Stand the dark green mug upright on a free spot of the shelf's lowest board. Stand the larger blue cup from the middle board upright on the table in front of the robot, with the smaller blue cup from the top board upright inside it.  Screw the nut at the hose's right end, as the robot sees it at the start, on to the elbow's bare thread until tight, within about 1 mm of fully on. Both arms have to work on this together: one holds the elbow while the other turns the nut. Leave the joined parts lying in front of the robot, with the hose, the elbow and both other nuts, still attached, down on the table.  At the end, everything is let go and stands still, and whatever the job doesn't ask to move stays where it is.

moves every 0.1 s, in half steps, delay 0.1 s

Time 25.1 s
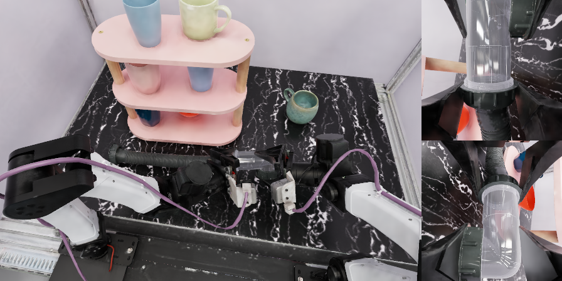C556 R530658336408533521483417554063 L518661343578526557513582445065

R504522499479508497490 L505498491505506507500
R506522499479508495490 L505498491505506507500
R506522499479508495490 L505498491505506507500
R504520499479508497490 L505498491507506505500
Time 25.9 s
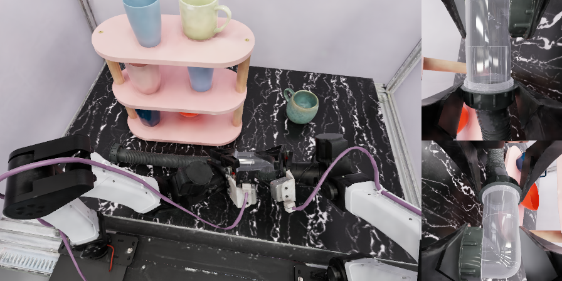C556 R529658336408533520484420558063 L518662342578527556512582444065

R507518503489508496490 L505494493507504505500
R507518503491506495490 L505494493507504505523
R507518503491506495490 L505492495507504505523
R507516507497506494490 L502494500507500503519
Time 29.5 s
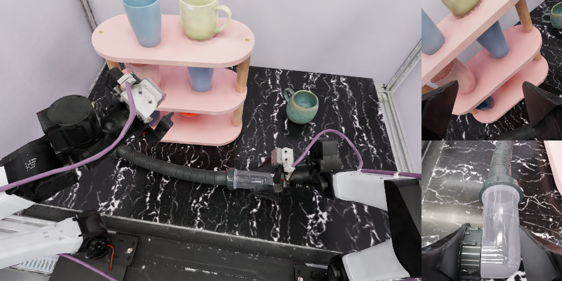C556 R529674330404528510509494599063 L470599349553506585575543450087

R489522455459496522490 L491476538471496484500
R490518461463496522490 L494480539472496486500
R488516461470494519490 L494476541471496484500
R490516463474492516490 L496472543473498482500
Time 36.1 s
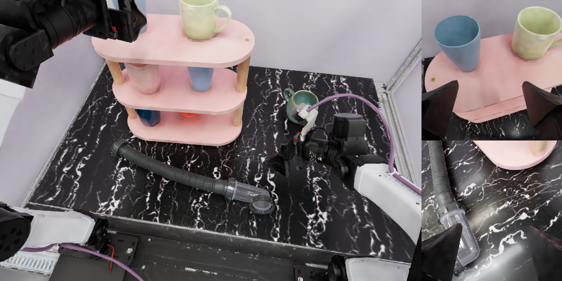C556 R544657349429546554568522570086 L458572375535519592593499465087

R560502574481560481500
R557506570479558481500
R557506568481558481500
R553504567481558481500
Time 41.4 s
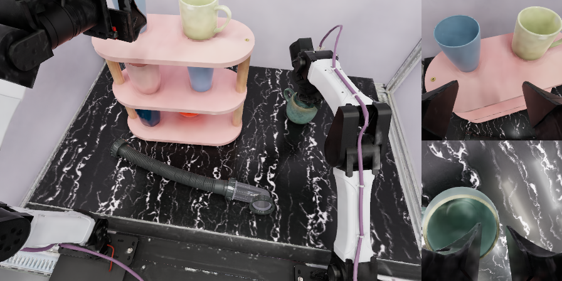C556 R587670401556575534574472439033 L458572375535519592594499465087

R518532513505496503500
R512522510505496503500
R507516509505496503500
R505514503503496504500
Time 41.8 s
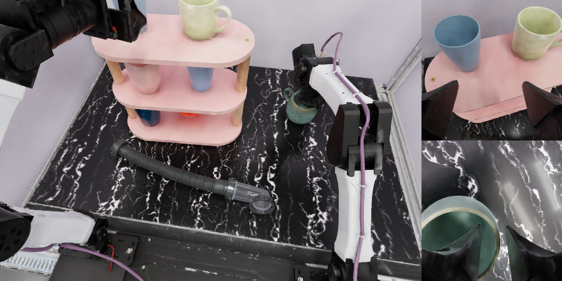C556 R589673402556574536574473439033 L458572375535519592594499465087

R504512501501496504500
R504508501
R504504501
R504504499501496504466
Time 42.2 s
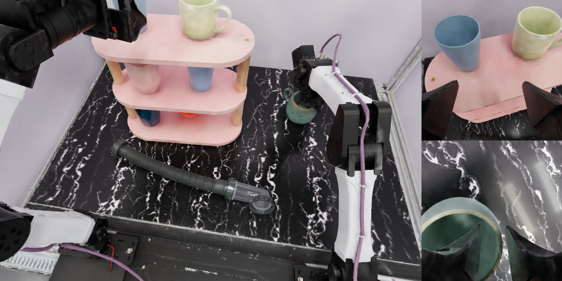C556 R589673402556574536574473439033 L458572375535519592594499465087

R504504499501496504466
R504504499499496504478
R500506500501498506488
R500504498501498506488
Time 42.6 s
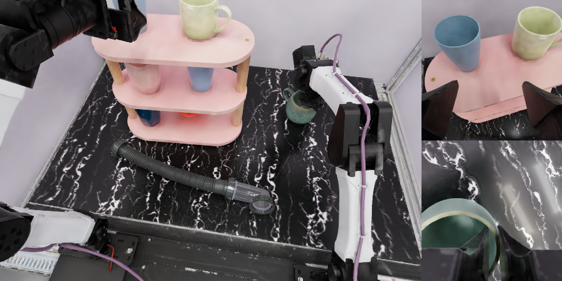C556 R590674402556574536575472440012 L458572375535519592594499465087

R500504498501500504488
R497500496
R497496496
R497486492498498502490
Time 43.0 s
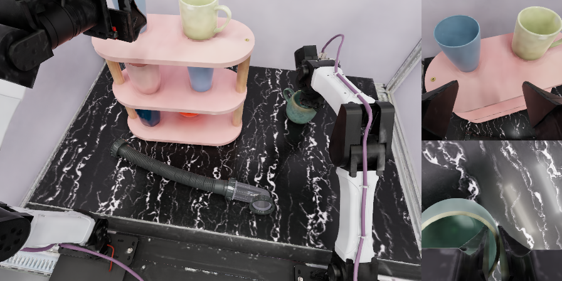C556 R590674402555575537576474440012 L458572375535519592594499465087

R496476488
R498468486498490502490
R498458486500482500490
R497454490500468500490
R498450500500456498490
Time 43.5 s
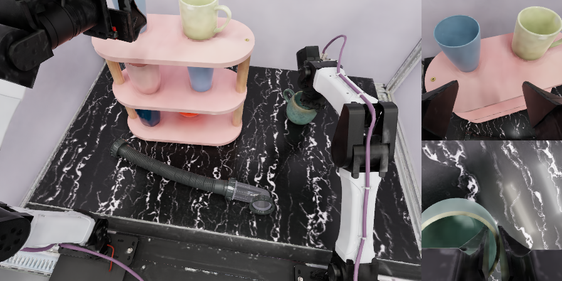C556 R590674400551577538579474445012 L458572375535519592594499465087

R500448514504448497490
R501446522508444497490
R500446524510442497490
R498446525512440498490
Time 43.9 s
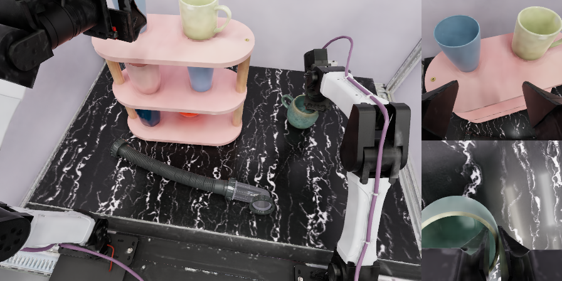C556 R590674399540579546590475466011 L458572375535519592594499465087

R494444527514440498490
R490446526516438498490
R486444526516438498490
R484444527516438498490
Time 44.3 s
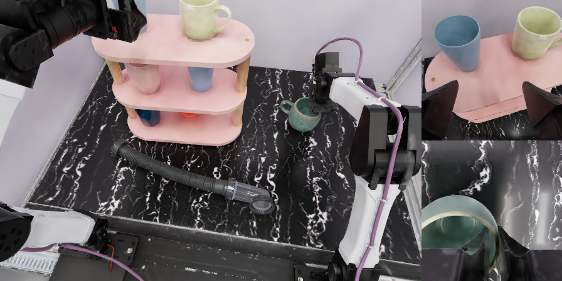C556 R590674398525580554597476491011 L458572375535519592594499465087

R482444525516438500490
R480444525518438499490
R477444522518436499490
R475444520516436500490
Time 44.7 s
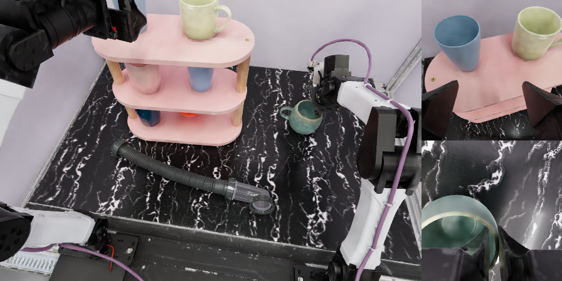C556 R590674398509581558596478516011 L458572375535519592594499465087

R471446521516436502490
R470446517516436502490
R468446513516436502490
R465446509514434502490
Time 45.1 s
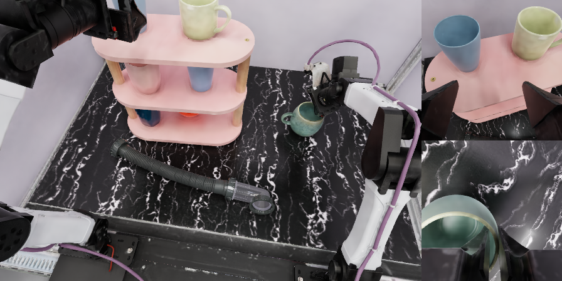C556 R588674399492580559589479541011 L458572375535519592594499465087

R462446506515434504490
R460446502513434504490
R460446500511434504490
R457448498511434504490
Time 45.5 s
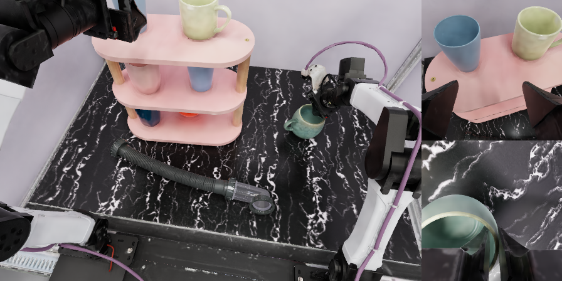C556 R586674397475579555575479563011 L458572375535519592594499465087

R456448501511434504490
R456452503511434506490
R456462503511434506490
R455476499509434509490
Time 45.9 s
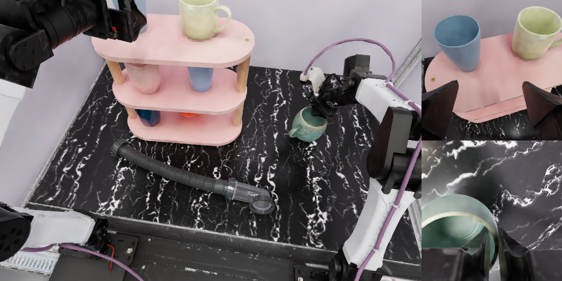C556 R583670395461579548555478581011 L458572375535519592594499465087

R457490494505440509490
R458496492505444509490
R463490497505458509490
R468486501506470511490
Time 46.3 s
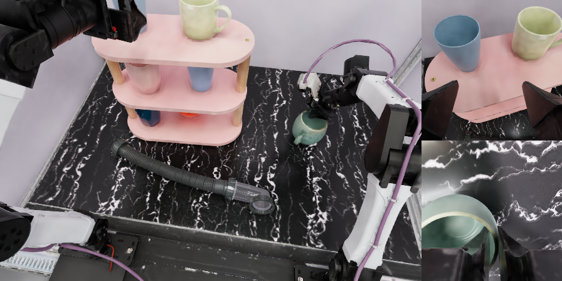C556 R581674393451579537534479592011 L458572375535519592594499465087

R472486504506478511490
R473490506504482512490
R475496506504486512490
R477502508502490512490
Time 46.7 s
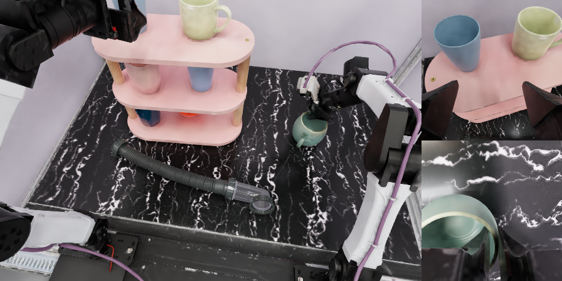C556 R580673392448578534528477593011 L458572375535519592594499465087

R477504508502492512490
R477506508502492512490
R477508508501492510490
R477508508501492510490
R477508508501492510490
R477508508501492510490
R477508508501492510490
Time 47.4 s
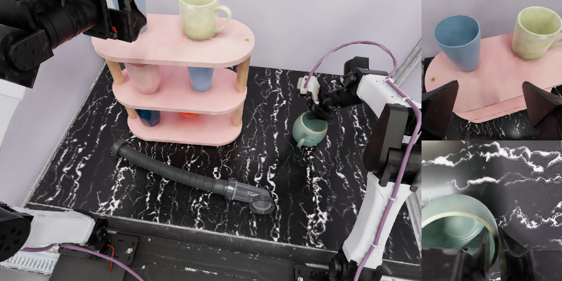C556 R580673392448578535527477593011 L458572375535519592594499465087

R479508507500494510490
R479508507500494510490
R484508502497496509490
R488508500497498505490
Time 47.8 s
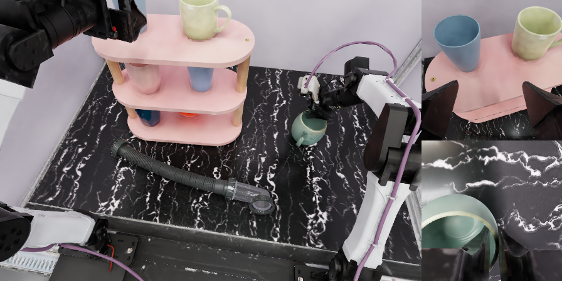C556 R579673394445576535526476593011 L458572375535519592594499465087

R490508498
R491508495
R491508495
R493508495
R493508495
R493508495
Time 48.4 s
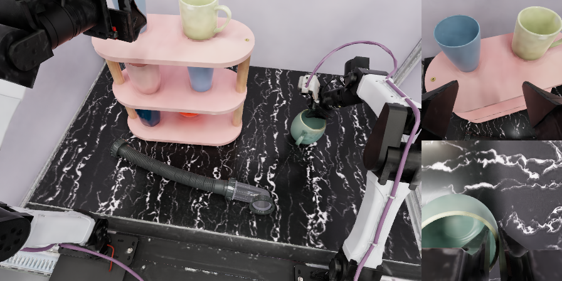C556 R579673394444575535526476593011 L458572375535519592594499465087

R493508495
R493508495
R493508495
R493508495
R493508495
R493508495496500501518
R493508495496500501518
R493508493496500501517
R509496495
